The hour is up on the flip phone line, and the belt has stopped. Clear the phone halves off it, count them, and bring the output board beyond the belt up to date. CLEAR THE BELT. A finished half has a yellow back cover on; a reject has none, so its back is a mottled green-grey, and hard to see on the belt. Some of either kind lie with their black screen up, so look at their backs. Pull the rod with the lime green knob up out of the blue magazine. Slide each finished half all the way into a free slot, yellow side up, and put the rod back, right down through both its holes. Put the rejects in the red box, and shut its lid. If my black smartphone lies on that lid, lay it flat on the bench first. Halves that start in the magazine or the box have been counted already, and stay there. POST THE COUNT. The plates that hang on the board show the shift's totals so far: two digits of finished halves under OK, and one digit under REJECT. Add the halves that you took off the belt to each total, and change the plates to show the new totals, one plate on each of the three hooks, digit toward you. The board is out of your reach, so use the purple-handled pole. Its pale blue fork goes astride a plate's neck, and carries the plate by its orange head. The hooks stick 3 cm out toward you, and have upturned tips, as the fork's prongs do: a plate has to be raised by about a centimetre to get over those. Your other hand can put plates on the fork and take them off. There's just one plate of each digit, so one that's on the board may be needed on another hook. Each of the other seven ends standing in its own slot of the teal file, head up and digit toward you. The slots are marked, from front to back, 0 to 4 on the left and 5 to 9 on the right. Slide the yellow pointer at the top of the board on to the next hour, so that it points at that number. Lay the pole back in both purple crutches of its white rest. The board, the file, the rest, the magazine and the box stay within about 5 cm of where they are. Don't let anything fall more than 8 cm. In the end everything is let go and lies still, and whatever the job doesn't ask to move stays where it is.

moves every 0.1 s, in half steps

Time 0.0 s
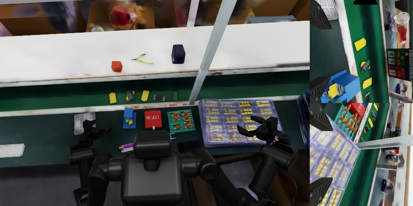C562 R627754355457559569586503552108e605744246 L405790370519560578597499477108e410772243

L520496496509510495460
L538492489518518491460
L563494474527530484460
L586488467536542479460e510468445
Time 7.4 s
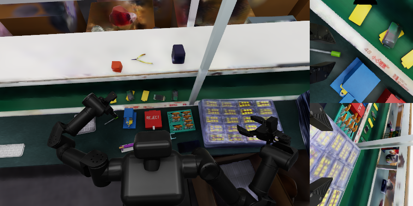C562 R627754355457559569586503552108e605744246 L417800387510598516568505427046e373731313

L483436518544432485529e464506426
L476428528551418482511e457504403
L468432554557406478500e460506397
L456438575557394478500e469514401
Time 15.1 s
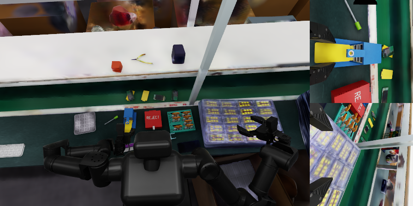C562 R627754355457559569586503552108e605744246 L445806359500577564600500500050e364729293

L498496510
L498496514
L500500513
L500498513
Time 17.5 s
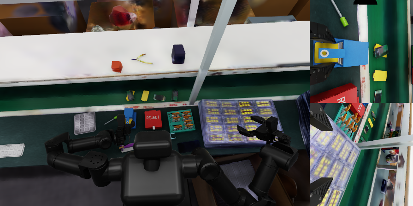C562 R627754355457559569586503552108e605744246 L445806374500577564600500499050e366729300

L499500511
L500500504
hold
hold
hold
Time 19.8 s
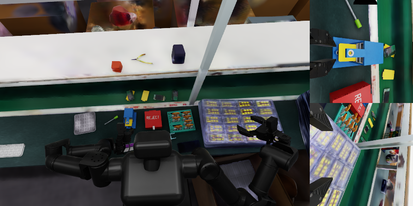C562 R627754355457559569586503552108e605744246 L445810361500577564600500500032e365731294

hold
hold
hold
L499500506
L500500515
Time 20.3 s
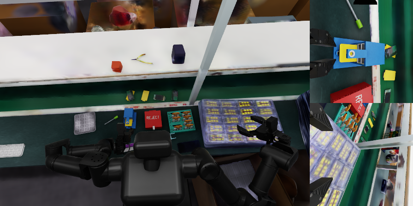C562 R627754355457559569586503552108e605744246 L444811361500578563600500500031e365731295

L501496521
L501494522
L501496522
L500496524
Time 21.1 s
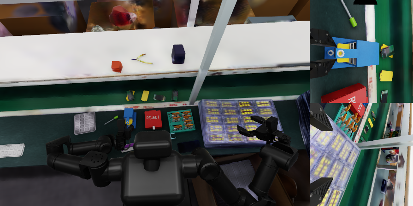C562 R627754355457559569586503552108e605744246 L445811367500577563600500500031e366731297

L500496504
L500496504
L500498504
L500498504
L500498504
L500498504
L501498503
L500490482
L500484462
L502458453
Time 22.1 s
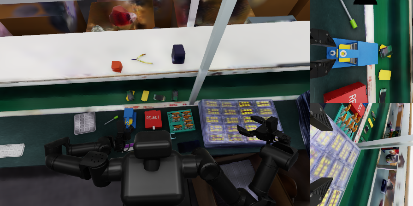C562 R627754355457559569586503552108e605744246 L444807363500577564600501500031e365730295

L503432455
L517410506501504498500
L530408549505506498500
L537422595512508499540
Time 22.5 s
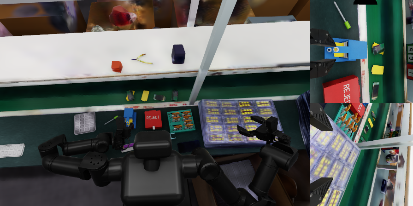C562 R627754355457559569586503552108e605744246 L448792366502577564600500497036e364725297

L543446611509510500540
L542462623509508500534
L543472624511508501516e540524570
L541494621509510500507e545532563
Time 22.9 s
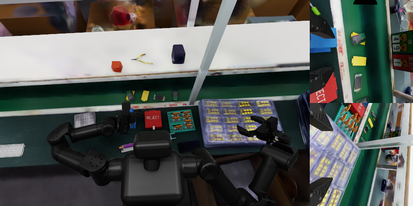C562 R627754355457559569586503552108e605744246 L458785391508573568599500489074e372727312

L542512617505508498500
L538528617506506501500
L541534614507508499500
L531556603501506503500
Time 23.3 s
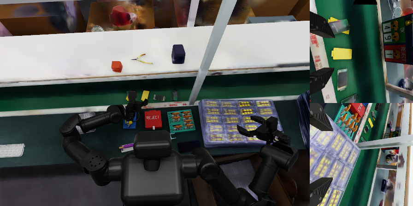C562 R627754355457559569586503552108e605744246 L468790415513569571598499482075e383732325

L526572596496506505500e568534547
L515580567489502504500e561534535
L503584541483498503500
L501564522486500502500
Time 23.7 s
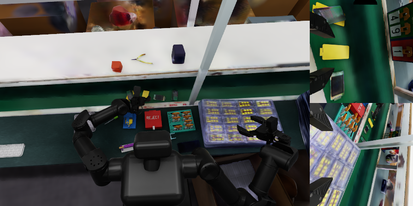C562 R627754355457559569586503552108e605744246 L472804427514574565598500480075e394737333

L498544514492498503500
L497522505
L502512496
L498508495
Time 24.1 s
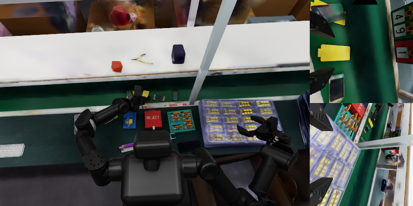C562 R627754355457559569586503552108e605744246 L472807429513576564598500481075e397738334

L498508495
L500508496
L500506496
hold
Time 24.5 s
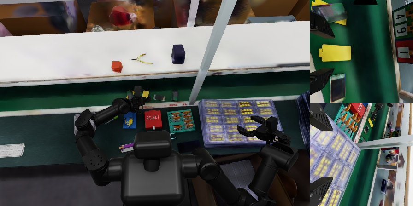C562 R627754355457559569586503552108e605744246 L472808429512576564598500481075e397738334

hold
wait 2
L501512507500500500492
L503524512498502499492
L503532512497502501494
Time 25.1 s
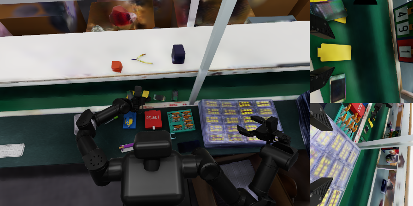C562 R627754355457559569586503552108e605744246 L472811430513576563598500480069e399739335

L500532513
L502528505
L499524502
L500514500
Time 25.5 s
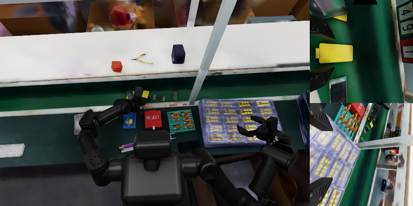C562 R627754355457559569586503552108e605744246 L472816431513577563598500480068e401740335

L500504500
L502500501500500500461
L502500501500500500461
L502498501500500500471
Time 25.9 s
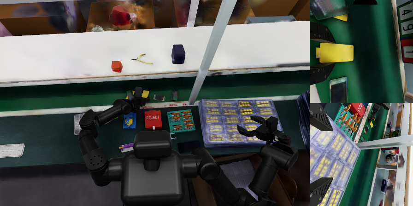C562 R627754355457559569586503552108e605744246 L472817431513577563598501480050e401740335

L503500499500500500481
L503500499500500500481
L500500500500500500481
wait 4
L498474495
L499448488503500499490
L497404479513500495490
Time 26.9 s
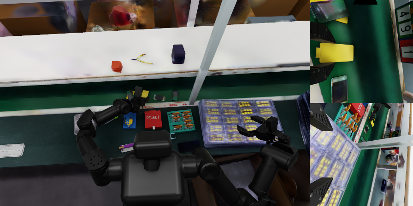C562 R627754355457559569586503552108e605744246 L471810429512576564598501480050e397739333

L494380462520500494490
L489374448530500492490
L486374440537500491490e426508426
L467412414529496494490e429514411
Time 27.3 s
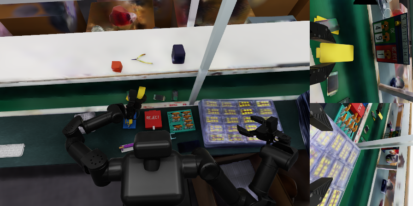C562 R627754355457559569586503552108e605744246 L466786418513559579598501482050e382736321

L456438396521494492490
L446470384511492496490
L441492380503492499490
L441504375498492499490
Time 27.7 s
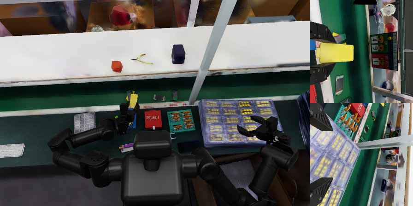C562 R627754355457559569586503552108e605744246 L453780396509552585599501489050e369733302

L439504376498492499490
L440504377496492498490
L439508376496490498490
L445532386478492501490
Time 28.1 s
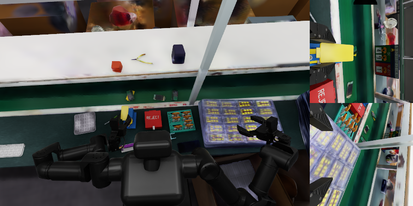C562 R627754355457559569586503552108e605744246 L440781371503555583600500496050e361722283

L450560395458492500490
L469552435462496500490
L484556459464498501490
L495550491482498500490
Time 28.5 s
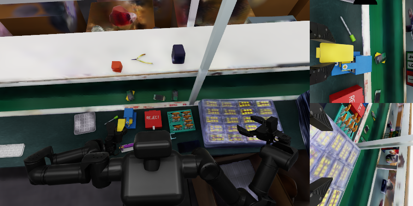C562 R627754355457559569586503552108e605744246 L434794358500576565600500500050e360715278

L505550509
L530544503
L548530501
L552514502
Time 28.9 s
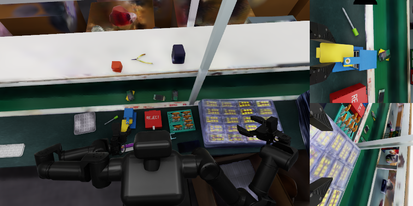C562 R627754355457559569586503552108e605744246 L441801359500576565600500500050e362725284

L540510503
L522506501e509532504
L506502501e503516493
hold
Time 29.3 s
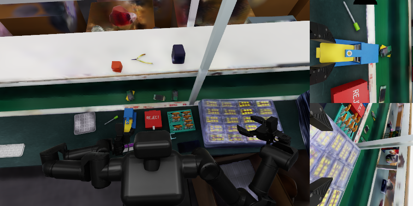C562 R627754355457559569586503552108e605744246 L445803358500577564600500500050e364731287

L498498504
hold
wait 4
L500496504
L500492509
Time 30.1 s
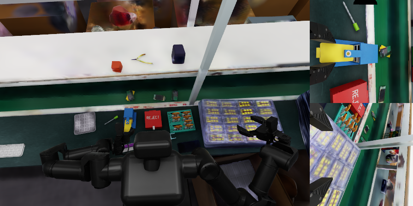C562 R627754355457559569586503552108e605744246 L444802359500577564600500500050e364731287

L500492509
L499496511
L500500513
L501498516
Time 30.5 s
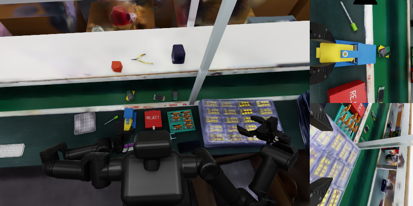C562 R627754355457559569586503552108e605744246 L444802361500577564600500500050e364731288

L502498514
L500498515
L500498515
L500498518
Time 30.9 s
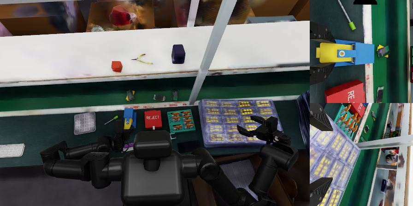C562 R627754355457559569586503552108e605744246 L444802363500577564600500500050e364732288

L500498518
L500498515
L500498515
L501500516
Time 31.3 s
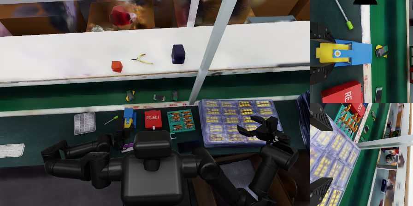C562 R627754355457559569586503552108e605744246 L444802366500577564600500500050e365732290

L501500516
L500500513
L500498515
L501498516
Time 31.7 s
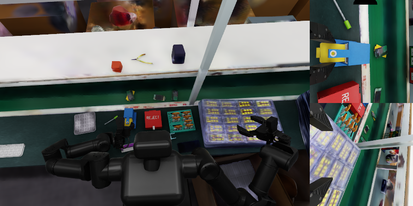C562 R627754355457559569586503552108e605744246 L444802369500577564600500500050e365733291

L501498516
L500498513
L500498513
L501498516
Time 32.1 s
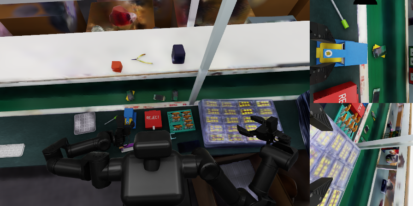C562 R627754355457559569586503552108e605744246 L444802371500577564600500500050e366734292

L501498516
L501498516
L500498513
L500498513
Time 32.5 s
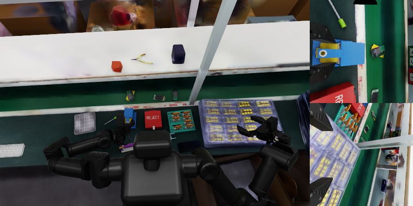C562 R627754355457559569586503552108e605744246 L444802374500577564600500500050e366734294

L501498512
L501498507
hold
hold
hold
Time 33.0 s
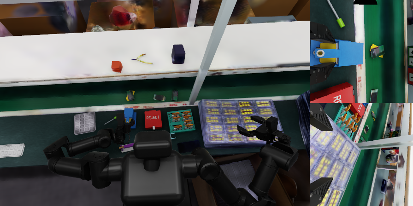C562 R627754355457559569586503552108e605744246 L444802375500576565600500500050e366735294

L502500501500500500514
L500500500500500500512
L500500500500500500509
hold
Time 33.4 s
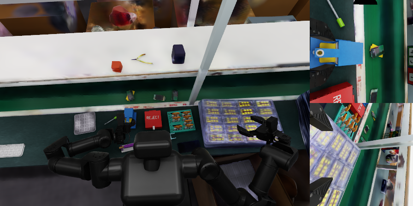C562 R627754355457559569586503552108e605744246 L445802375500576565600500500059e366735294

hold
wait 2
L499502478
L500504458
L503512437
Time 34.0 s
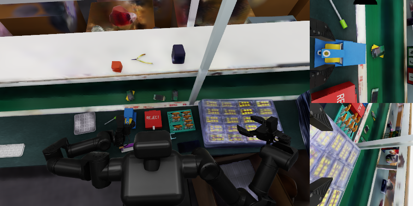C562 R627754355457559569586503552108e605744246 L444802371500576566600500500060e366734292

L503512433
L502522448
L502530468
L500520485497500501471
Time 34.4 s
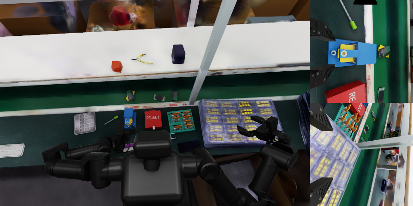C562 R627754355457559569586503552108e605744246 L444805363500576565600500500060e365733288

L502510492497500501471
L499504497500500500478
L499502497500500500492
L500504496
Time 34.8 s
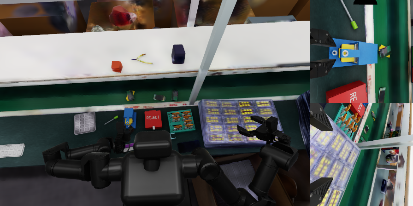C562 R627754355457559569586503552108e605744246 L445806363500576565600500500031e365734288

L500504496
hold
hold
L500500509
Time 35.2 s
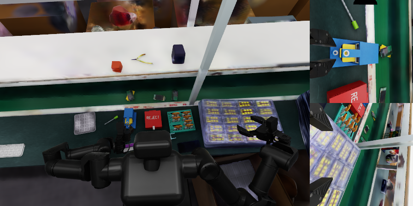C562 R627754355457559569586503552108e605744246 L445806362500576565600500500031e365734288

L501498516
L500496524
L499494526
L500496524
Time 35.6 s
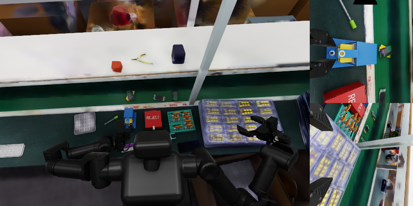C562 R627754355457559569586503552108e605744246 L444807365499577564600501500031e365735290

L501494522
L500496513
L501496507
L502496505
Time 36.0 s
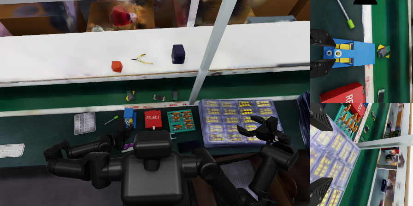C562 R627754355457559569586503552108e605745246 L444806367499577564600501500031e366735290

L502496505
L502496505
L500496504
L500496504
L500496504
L500496504
R477508507500500500487 L500488482
R453516516502498501487 L501482461
R415528526504496502489 L501464450
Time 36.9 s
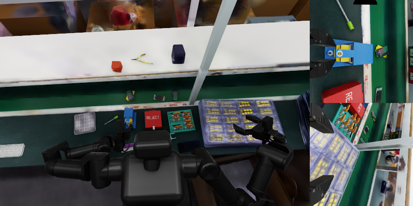C562 R621756357457558569586502552098e603747246 L444802364499575566600500500031e364733289

R391536535504496502494 L502448453
R375540536503492504500 L503446470
R374540538503492504500 L504458482
R373540540504494502500 L501482489
